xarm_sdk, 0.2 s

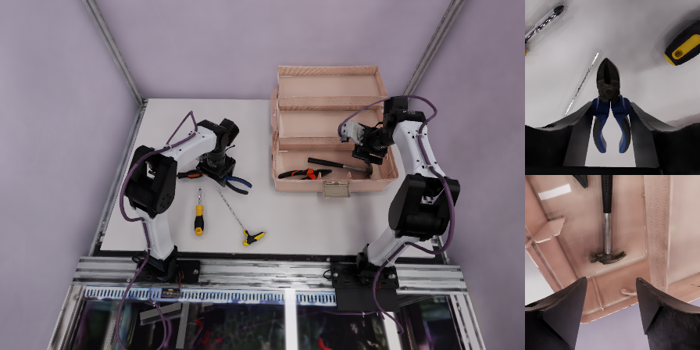R 364 -329 167, 33 28 -90, 94 -18 29, 58. L 311 150 71, 7 16 -99, 91 -42 0, 42. Camera -205 -8 944, 52 2 -85, 3 -100 -1
right.set_servo_cartesian([364.5, -328.9, 167.0, 161.9, -18.7, 85.4])
right.set_gripper_position(534)
left.set_servo_cartesian([310.9, 149.8, 70.6, 179.9, -9.9, 64.9])
left.set_gripper_position(388)

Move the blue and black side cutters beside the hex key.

right.set_servo_cartesian([364.5, -328.9, 167.1, 161.9, -18.8, 85.4])
right.set_gripper_position(535)
left.set_servo_cartesian([316.9, 123.0, 61.7, 180.5, -9.2, 61.7])
left.set_gripper_position(0)
